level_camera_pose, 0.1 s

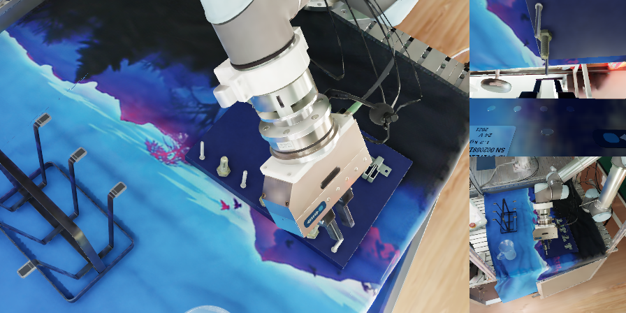R 181 635 251, 47 77 -43, 68 0 73, 19. Camera 725, 5 87 49, 100 -5 0
R545659313547577457568500573019

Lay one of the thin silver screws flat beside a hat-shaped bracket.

R545661312547577457568500574020
